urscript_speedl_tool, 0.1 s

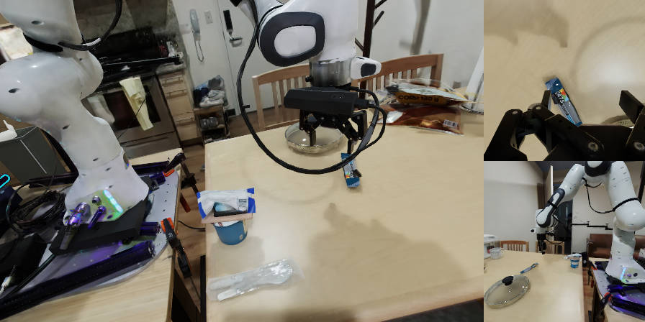R 163 339 515, 3 100 2, -78 1 63, 88. Camera 475, -10 54 83, 98 17 0

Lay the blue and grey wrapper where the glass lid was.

speedl(in_tool([-0.107, -0.021, 0.042, 0.00, -0.01, -0.31]), a=5)
rq_move(1)
